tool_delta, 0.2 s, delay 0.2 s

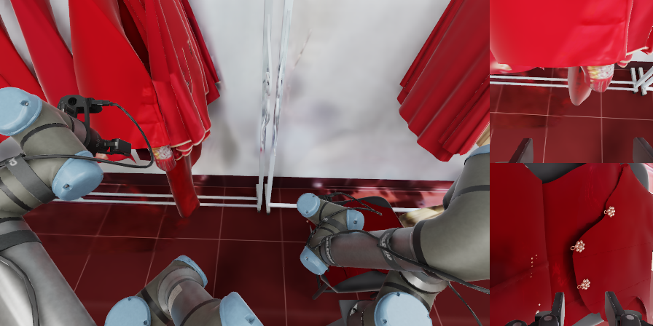R 363 964 413, 58 81 7, 81 -58 9, 41. L -377 517 454, -2 87 49, 100 1 2, 88. Camera 1106, -2 78 62, 100 2 0

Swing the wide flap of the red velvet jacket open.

R488525560492500499500
